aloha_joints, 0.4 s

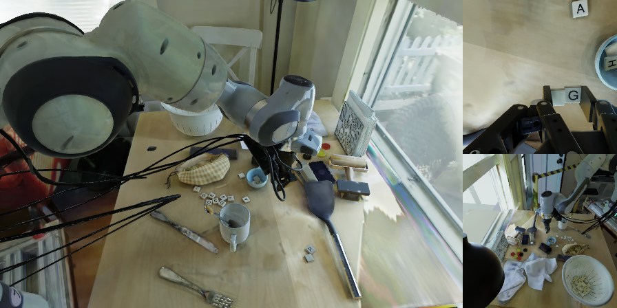R joints -1 48 4 -86 -5 132 15, 702 37 71, -3 1 -100, 15 99 1, 35. Camera 322 -356 694, 36 64 -68, 86 -51 -2
[-0.017, 0.836, 0.076, -1.494, -0.081, 2.297, 0.266, 0.40]

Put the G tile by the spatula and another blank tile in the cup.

[0.064, 0.799, 0.069, -1.549, -0.091, 2.344, 0.370, 0.00]
